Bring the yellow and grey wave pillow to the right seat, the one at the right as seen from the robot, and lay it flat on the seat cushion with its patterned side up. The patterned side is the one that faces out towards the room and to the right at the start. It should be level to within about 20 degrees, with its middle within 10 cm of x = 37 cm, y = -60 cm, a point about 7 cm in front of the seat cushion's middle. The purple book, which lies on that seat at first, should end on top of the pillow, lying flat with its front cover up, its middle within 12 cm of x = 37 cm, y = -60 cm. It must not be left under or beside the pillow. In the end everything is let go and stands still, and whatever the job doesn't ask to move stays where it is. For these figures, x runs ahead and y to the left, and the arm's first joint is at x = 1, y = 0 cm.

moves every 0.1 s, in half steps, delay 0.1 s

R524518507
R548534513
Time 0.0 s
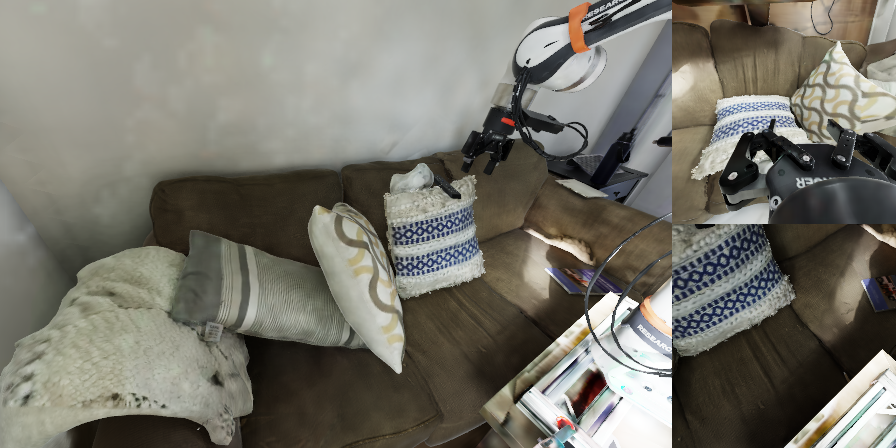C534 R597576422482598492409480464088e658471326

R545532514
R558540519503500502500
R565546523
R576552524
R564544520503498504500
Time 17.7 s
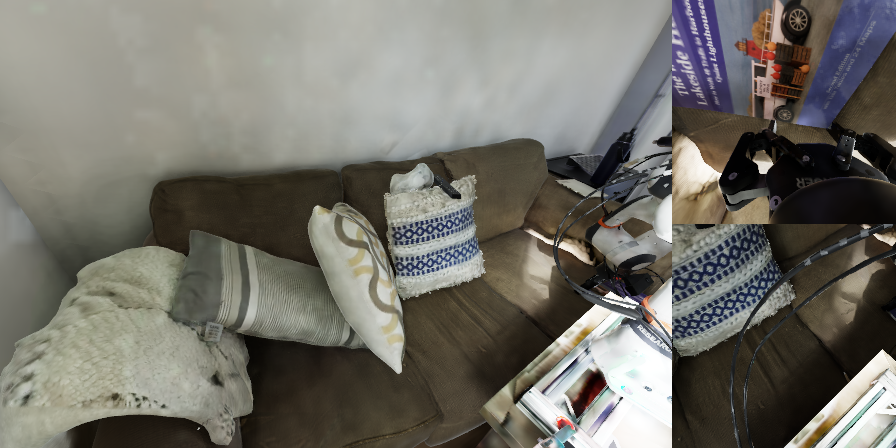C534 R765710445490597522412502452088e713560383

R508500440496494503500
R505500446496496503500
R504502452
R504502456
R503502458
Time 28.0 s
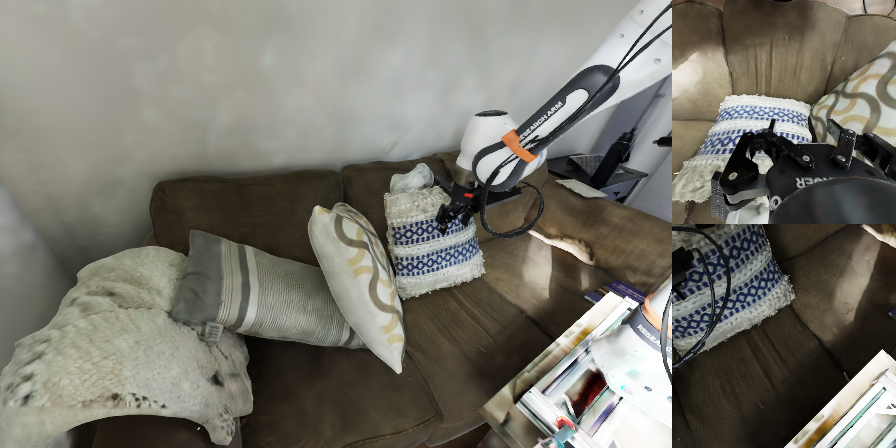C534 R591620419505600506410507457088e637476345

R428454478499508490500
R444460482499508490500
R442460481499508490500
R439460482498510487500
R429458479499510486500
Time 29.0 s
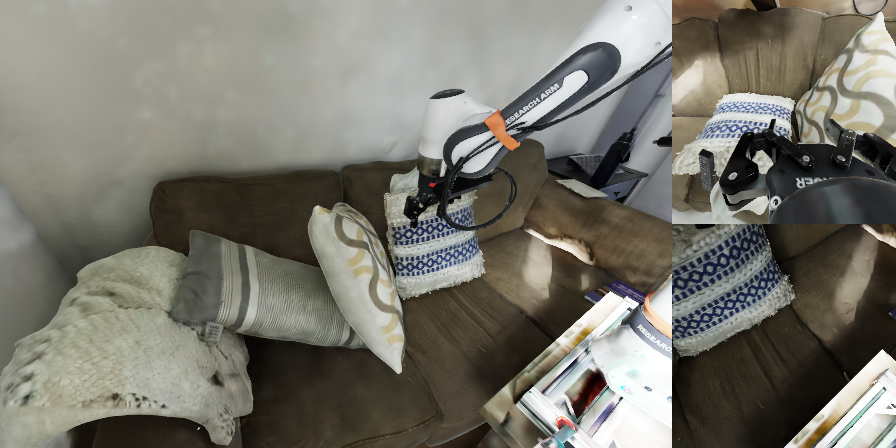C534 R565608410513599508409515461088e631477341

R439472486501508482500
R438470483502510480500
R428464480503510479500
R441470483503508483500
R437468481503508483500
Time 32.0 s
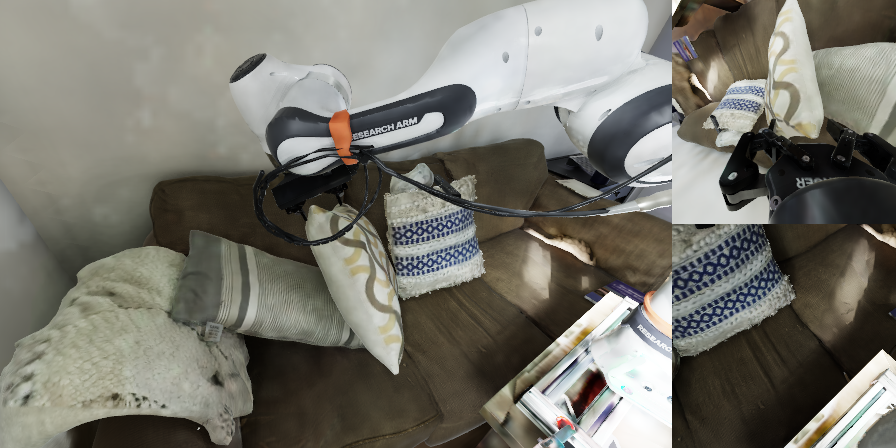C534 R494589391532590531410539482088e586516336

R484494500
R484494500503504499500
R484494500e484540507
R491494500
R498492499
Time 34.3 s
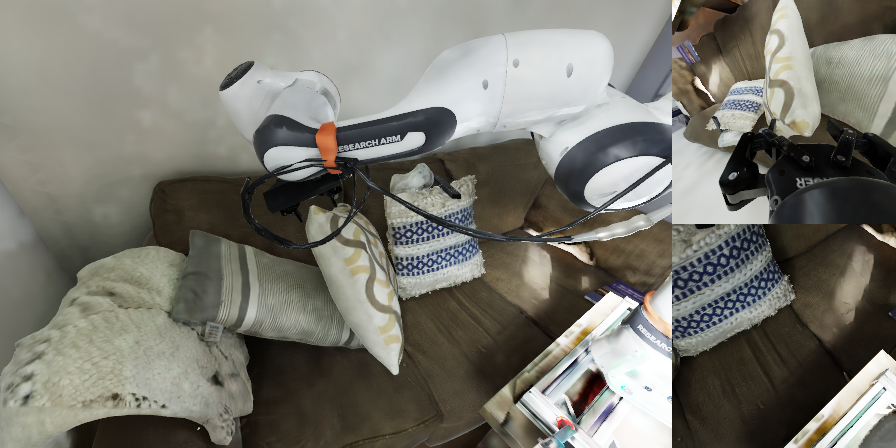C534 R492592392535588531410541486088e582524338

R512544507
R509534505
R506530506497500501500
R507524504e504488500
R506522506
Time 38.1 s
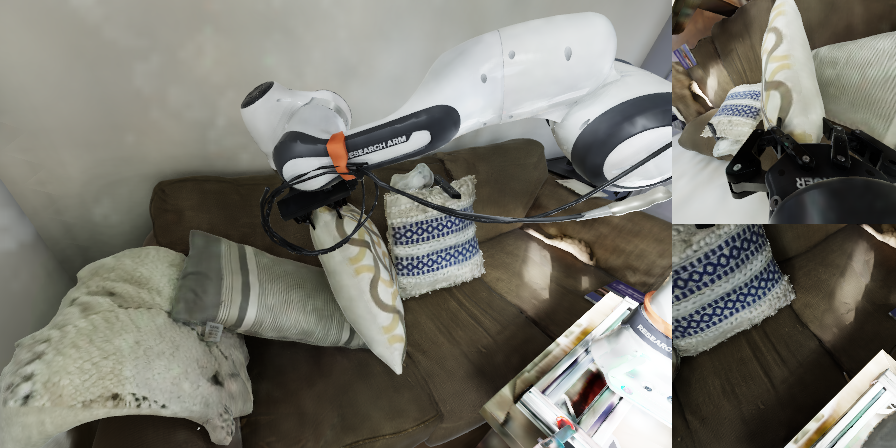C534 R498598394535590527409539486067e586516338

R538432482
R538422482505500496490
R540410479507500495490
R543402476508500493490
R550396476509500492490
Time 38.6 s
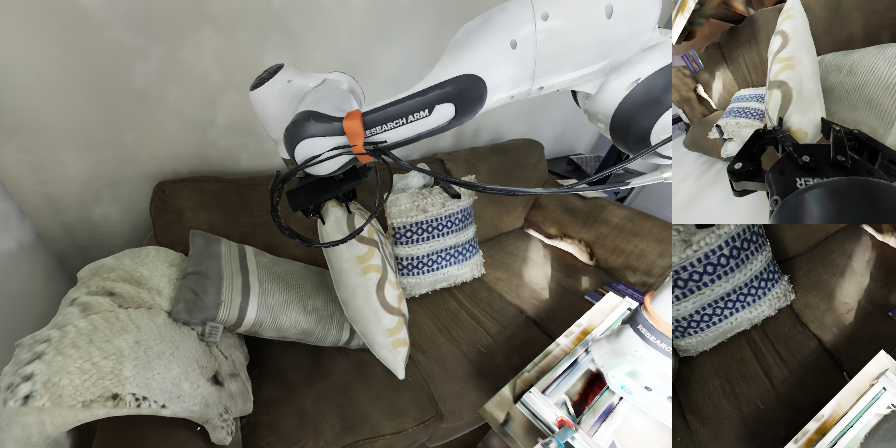C534 R503591390535590526409539486064e591507336

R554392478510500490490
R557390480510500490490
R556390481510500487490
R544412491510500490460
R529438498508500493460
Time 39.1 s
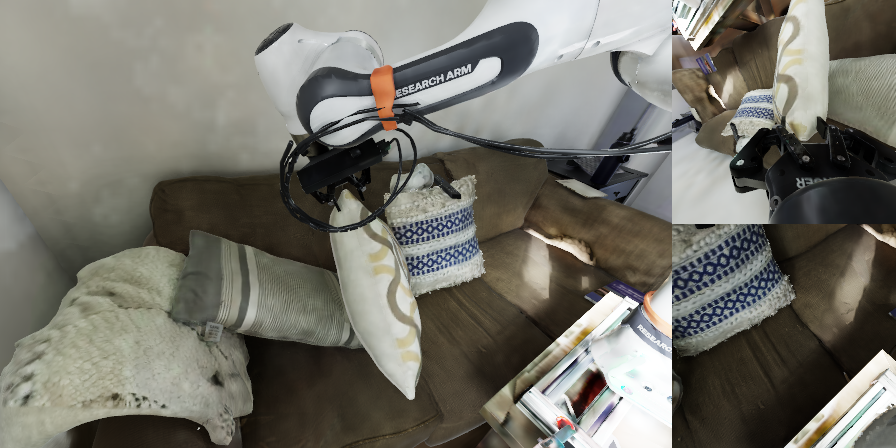C534 R511576385538589527410542487047e597499333

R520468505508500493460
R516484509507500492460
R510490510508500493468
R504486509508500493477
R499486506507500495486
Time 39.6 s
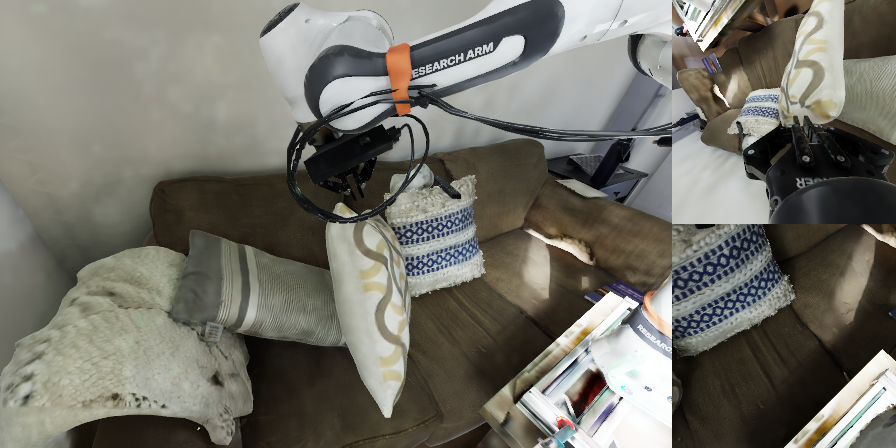C534 R514573385540587528411544487005e599496332

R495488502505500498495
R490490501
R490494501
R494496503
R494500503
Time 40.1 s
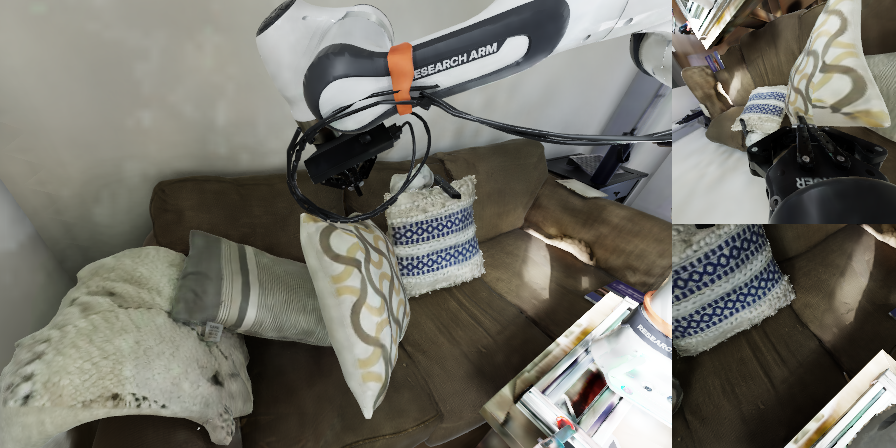C534 R514571385540587530412545488000e599496332

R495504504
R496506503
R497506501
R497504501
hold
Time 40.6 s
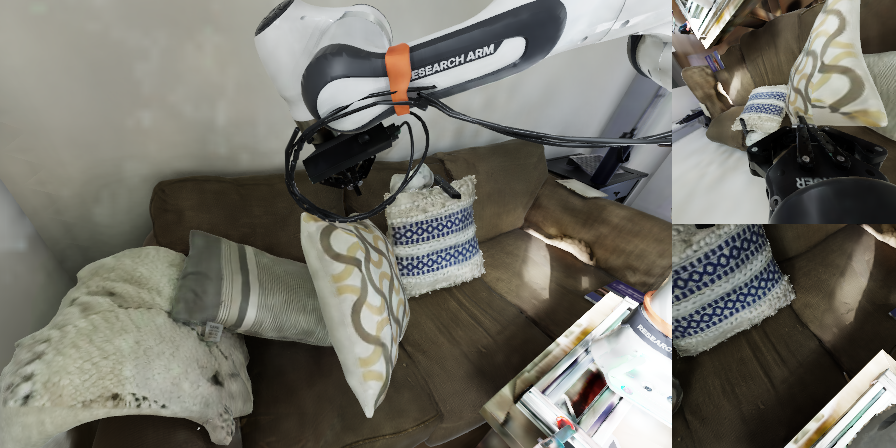C534 R513571385540586530412545488000e599496332

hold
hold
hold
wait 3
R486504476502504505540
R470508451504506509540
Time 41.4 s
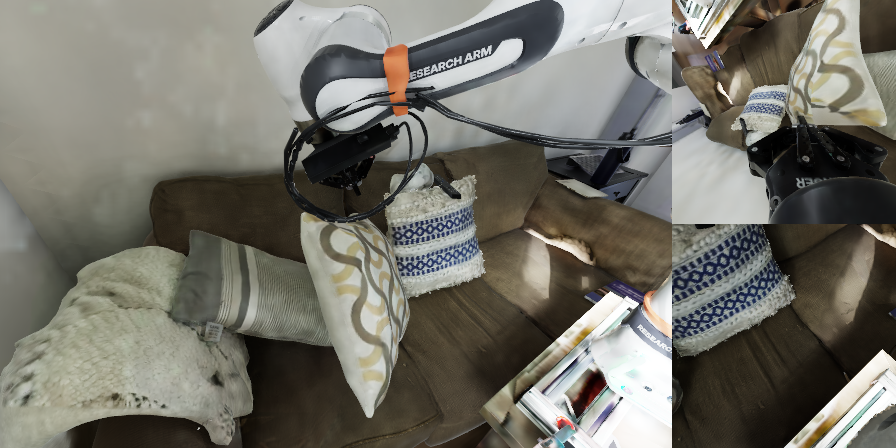C534 R513571386540586530412545489001e598497331

R455510429507510513540
R442512415509510517540
R436516414510512519540
R434520414510512519540
R431530431508510518540
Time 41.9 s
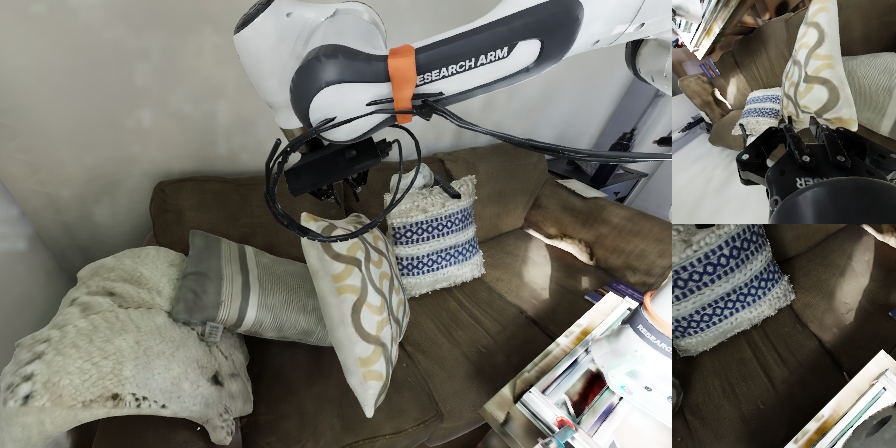C534 R506572372536587533408539497044e596499328

R427536445506508517540
R427544466504506514535
R429550483503504511527
R432550494500502509518
R438546500499502506510
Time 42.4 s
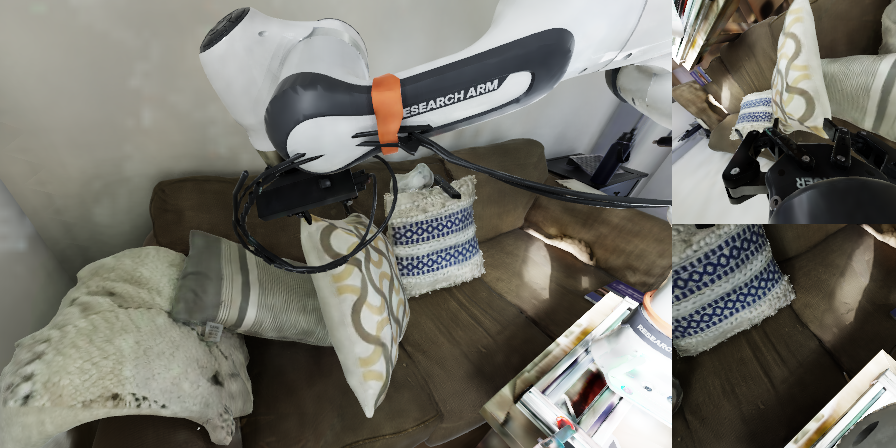C534 R497577366533587536406534501082e592504325

R446538502499502506500
R461526501497502505500
R469520498
R474514497
R475514495
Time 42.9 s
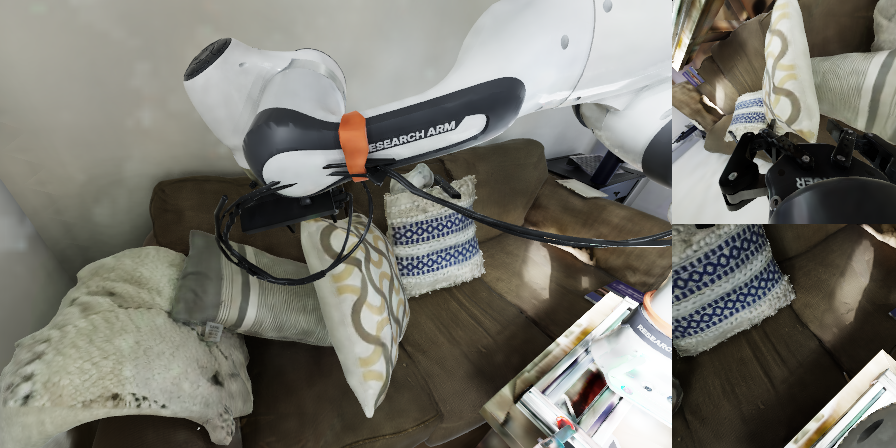C534 R490584368531588537405533502088e586513326

R477514496
R478518494
R478518494
R481514494
R483510493
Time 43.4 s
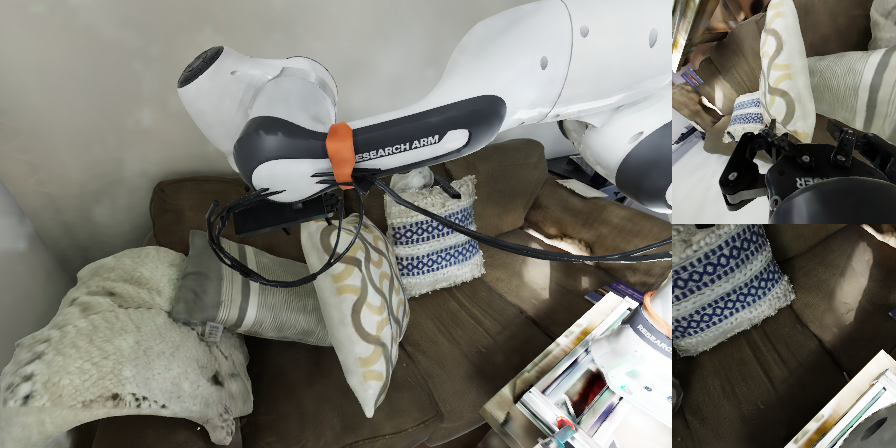C534 R487586368531588537405532503088e584518327

R488506493
R491504492
R493502492
R493502492
R495502493
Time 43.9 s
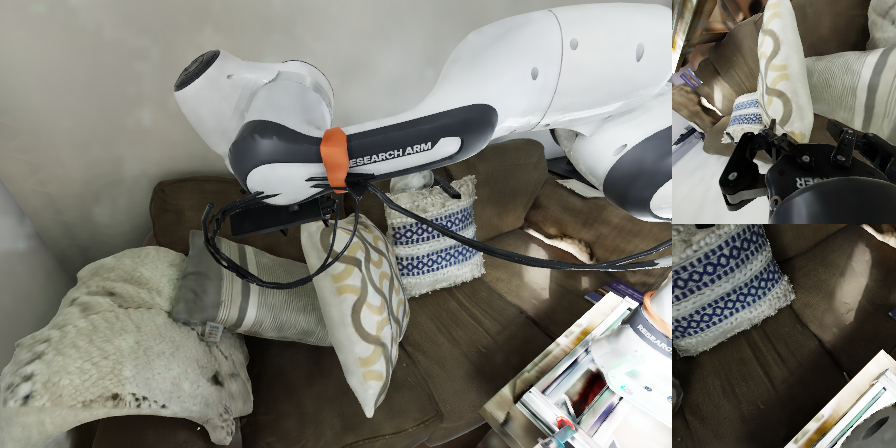C534 R486586368531588536405532503088e583520327

R497502496
hold
hold
hold
hold
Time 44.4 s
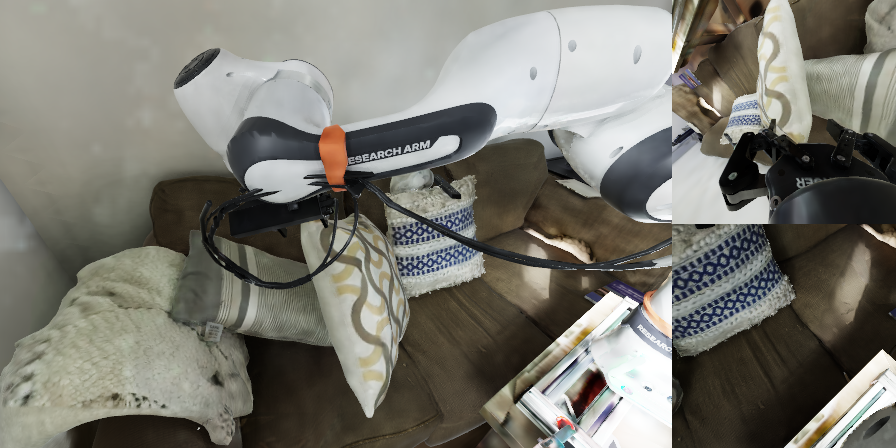C534 R486587367531589535405532502088e582521328

hold
R502506513
R506514526498502499500
R508520539
R508526546497504498500
R508528543497504498500e493522524
R506528538497504498500
R504528530497504498500
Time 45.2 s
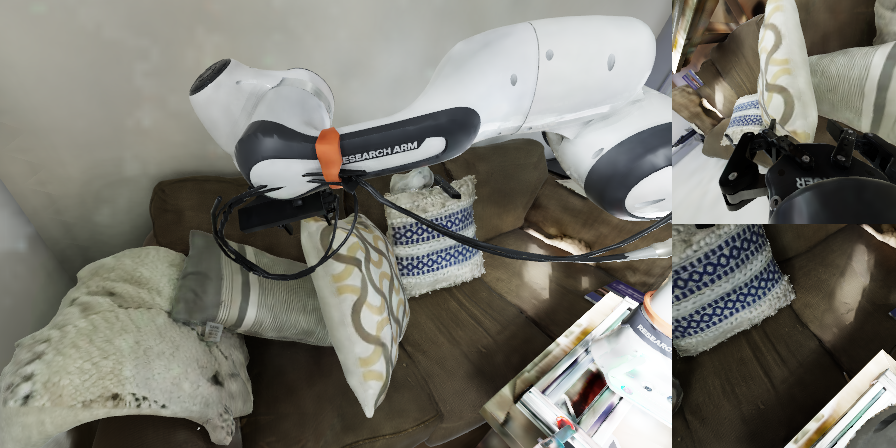C534 R489591375534589532406534504088e582523331

R503526523497502498500
R502516513
R503514511497502496500e492524509
R502512508e492526509
R503512511497502496500
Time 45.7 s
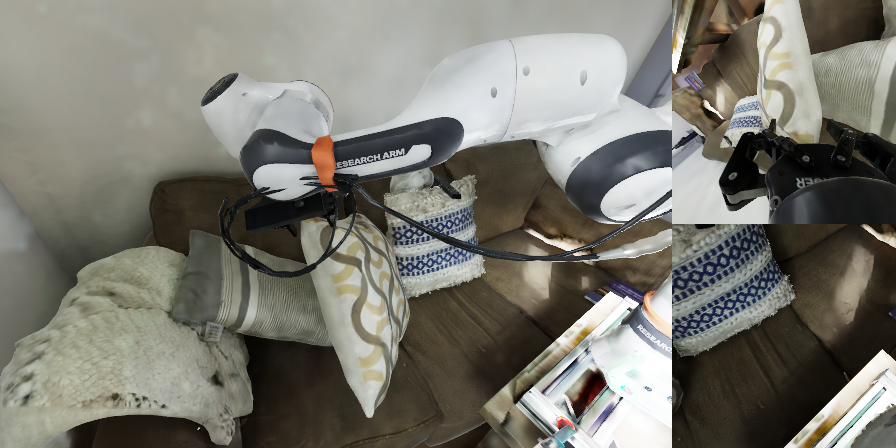C534 R490594378536589530407536505088e581526334

R505514512
R505514512497504498500
R505514512e494524510
R504510509
R501506507e496518507
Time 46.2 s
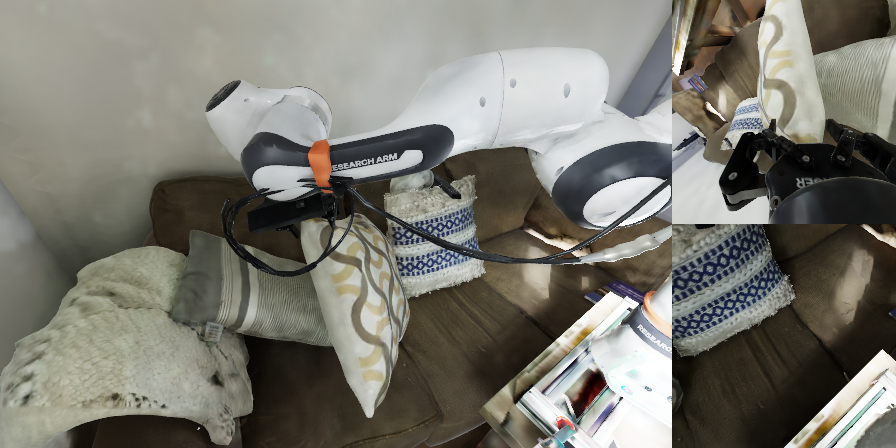C534 R491597380537589527407537505088e580529335

R500500504e496516503
R499498502503500499460e496514503
R499498502503500499460e497514501
R499498502503500499460
R500498504503500499460
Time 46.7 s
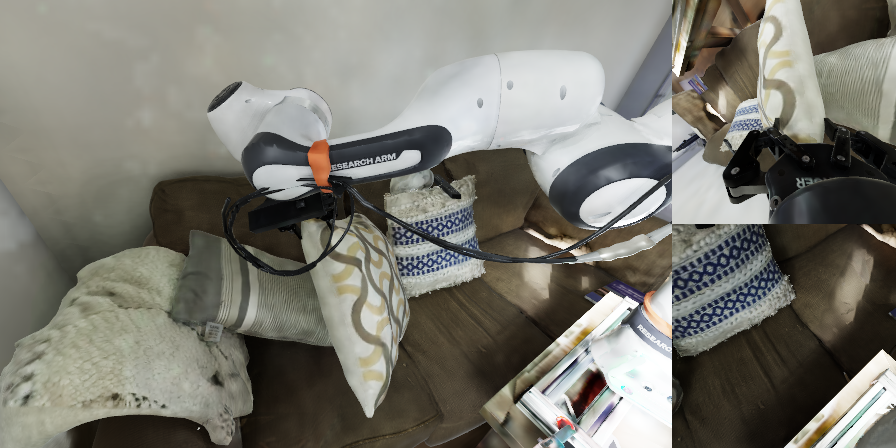C534 R491597381537589526407537505069e580530336

R502500505504500497460
R503500504502500497460
R503500504501500498460
R504500505501500498460e500502500
R504498505
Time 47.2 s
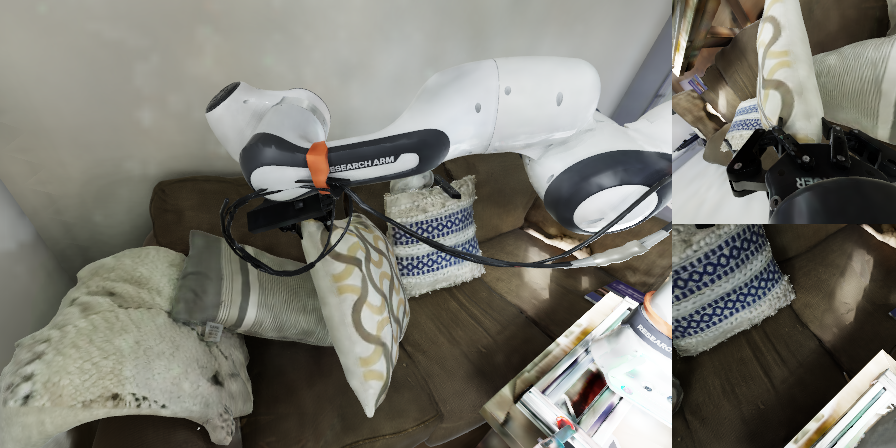C534 R490598381538589527407537506065e580531336

R504498505
R505498503
R503498502
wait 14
R511494492501500503490
R514492492
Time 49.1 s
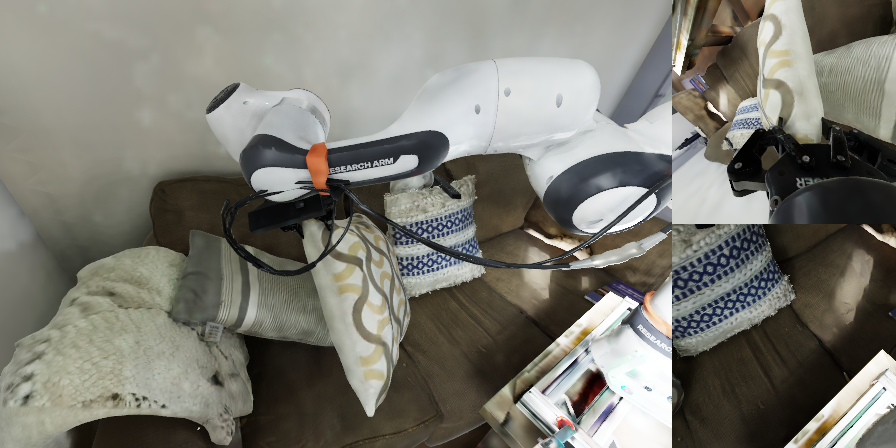C534 R491597381538588527408538506064e581529335

R529486484502498508490
R547478478505498512490e566344464
R563470469505498516490
R580464460507498520490
R594460456506498522490
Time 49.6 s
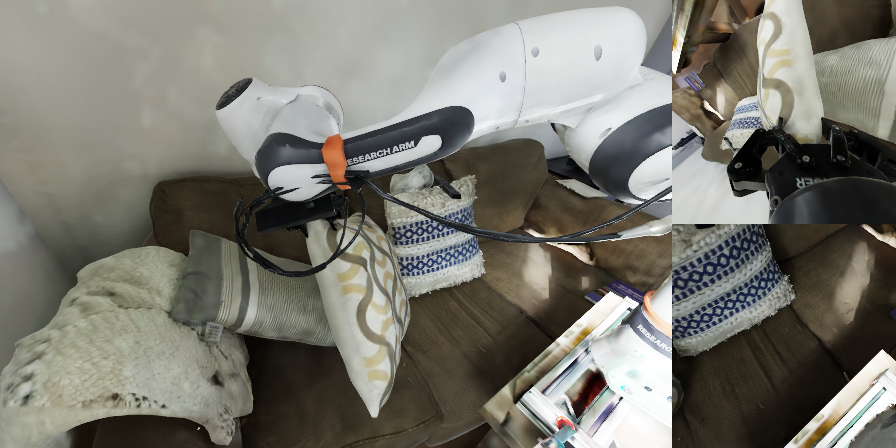C534 R495594379533589530406533504064e588513331

R606464454505498524490
R617472456503498523490
R620472462502498522490
R616466465501500523490
R613462467498500524490
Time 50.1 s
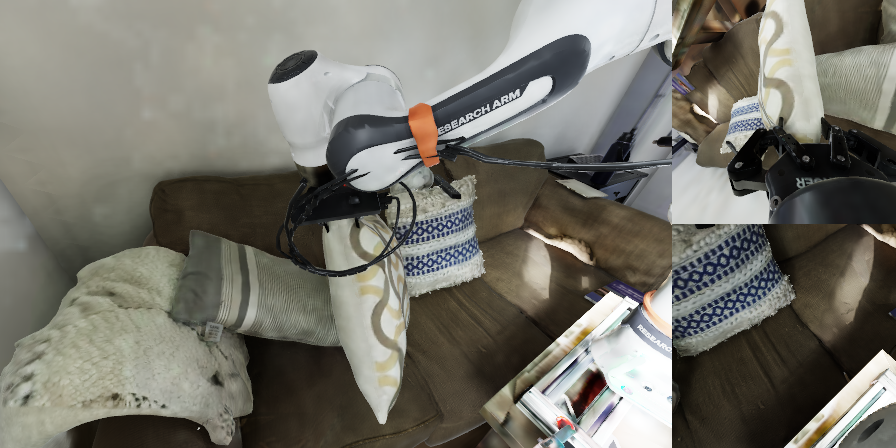C534 R509587374522592533402522503062e606490327

R608458471497502526490
R601456479495504525490
R596452485494504527490
R589450493492506526490
R583448499491506527490
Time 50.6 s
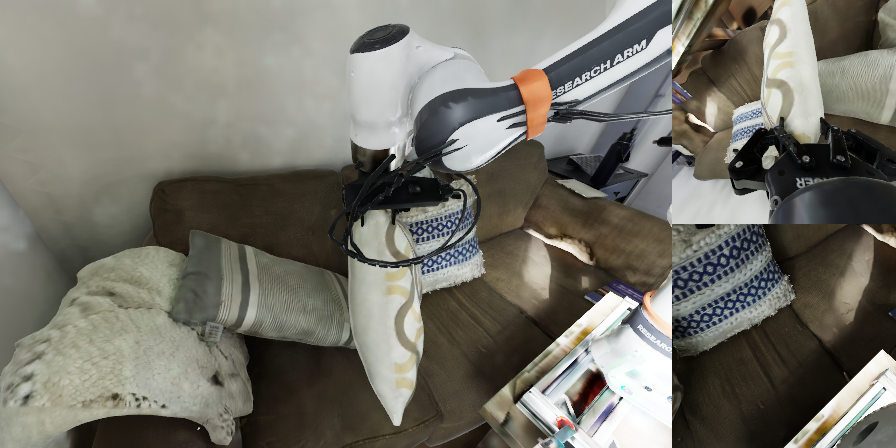C534 R527582372513595528401512505060e628477329

R579446506491508527490
R575444510490508529490
R573444513490510529490
R571446517490510529490
R571448517490510529490
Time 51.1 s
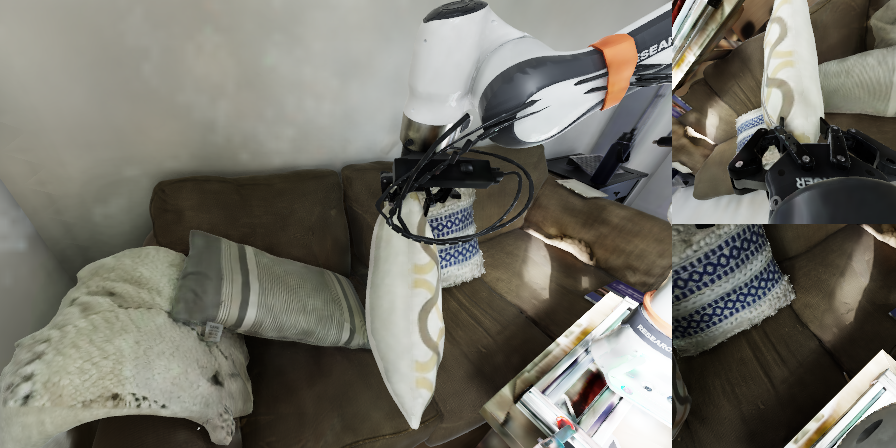C534 R543576374505598521401503510060e648472331

R566450517491508527490
R546456512493504524490
R535458511494504522490
R525460512497502521490
R520464514497504521490
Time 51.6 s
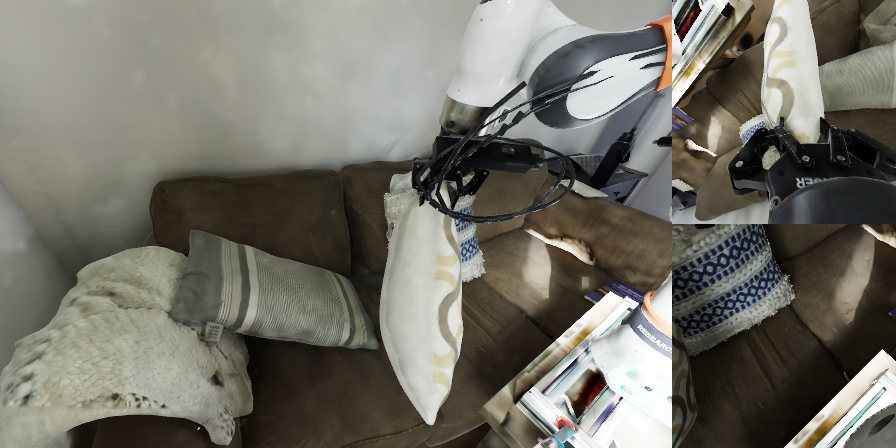C534 R556573376499599515401497514060e665472332

R514464515498502520490
R504466514499502518490
R499466513500502516490
R498466512500502516490
R497466514500502516490
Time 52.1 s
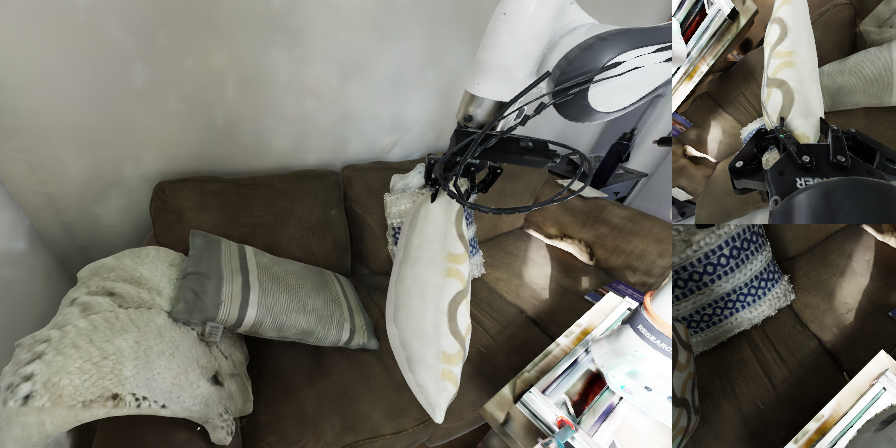C534 R561572377497599512401495516060e672473332

R498466515500502516490
R498466515500504516490
R495466513502504517490
R490466513503502515490
R484468512503502515490
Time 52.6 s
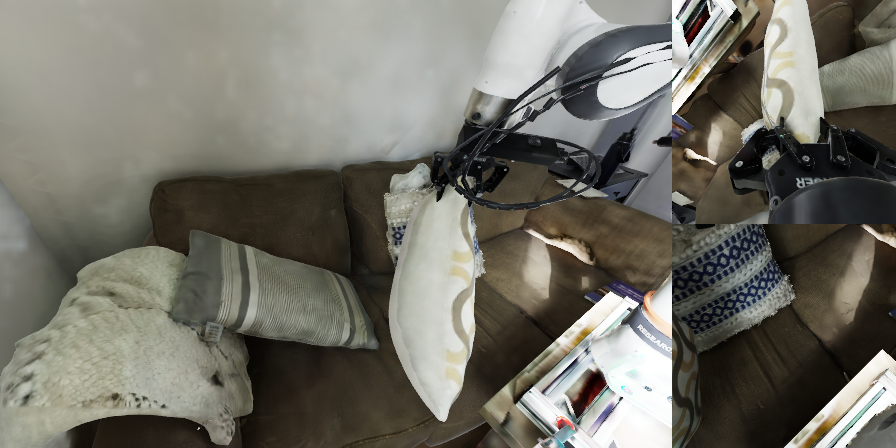C534 R564572377495599511402493517060e676473332

R481468513504502514490
R479470513504502514490
R479470513504502514490
R481472513503502511490
R489478508502500508490
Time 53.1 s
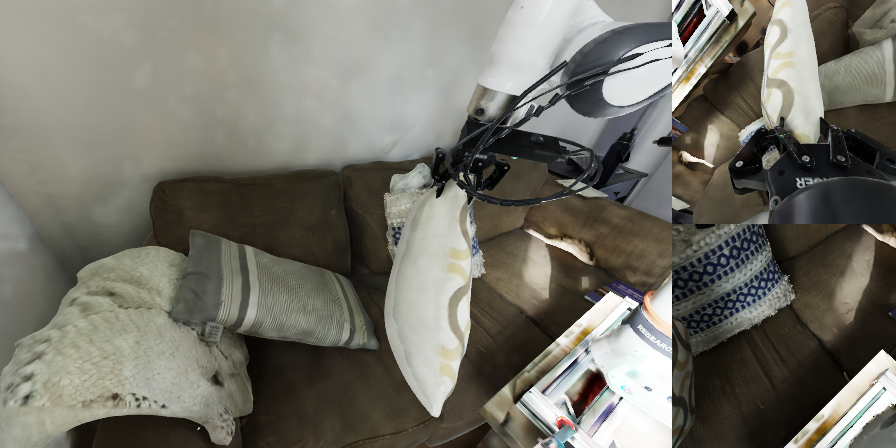C534 R563569378490599512402488517060e678474332

R494486503
R496494500
hold
R498504499
R498504499
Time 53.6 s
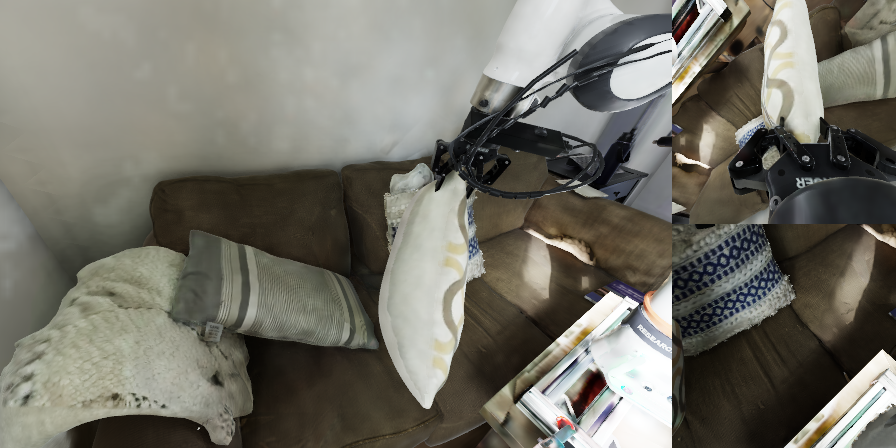C534 R562567379488599512402486517059e679474331

R499504502
R499504502
R517504503498504495490
R535502504497508489490
R556502511495510484490
R572500515495512481490
R579496526494512478490
R584490534494510478490
R589488546494506478490
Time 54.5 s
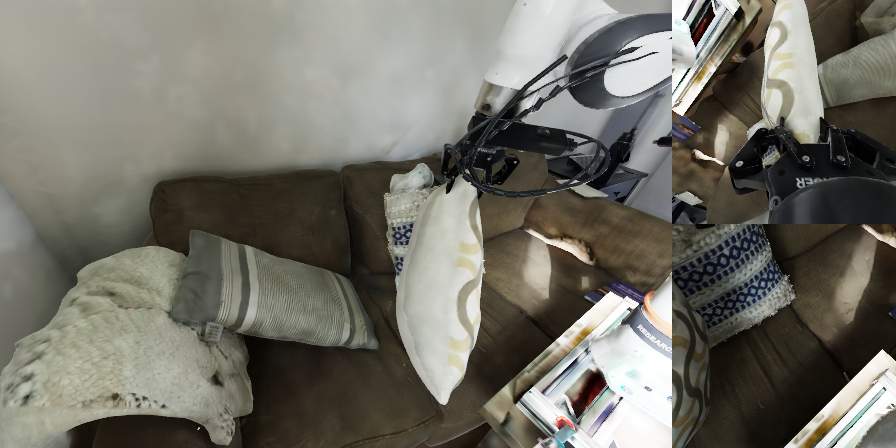C534 R572569382499600510403496523059e680474330

R591488554494506478490
R573488546496504482490
R574490548498502483490
R577490550500502484490
R566490542499502486490
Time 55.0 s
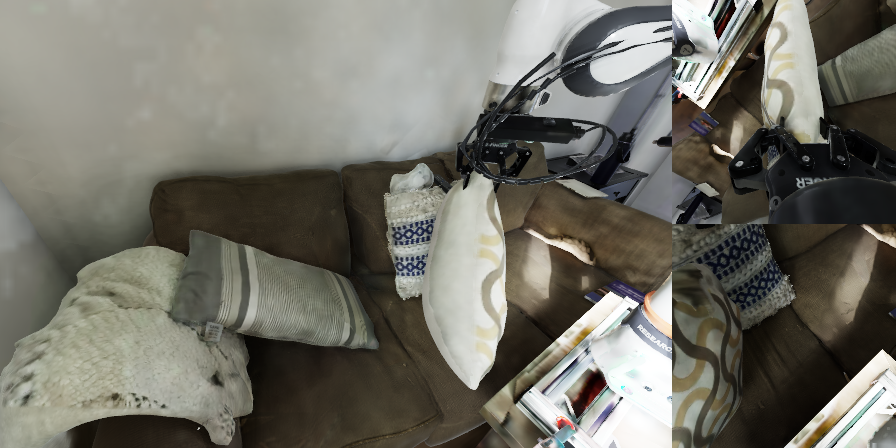C534 R584569390506600506404505526059e681474329

R575490547498502487490e512504491
R582488551498502487490e514504487
R570488542500500488490
R578488544500502488490
R584488547500502488490
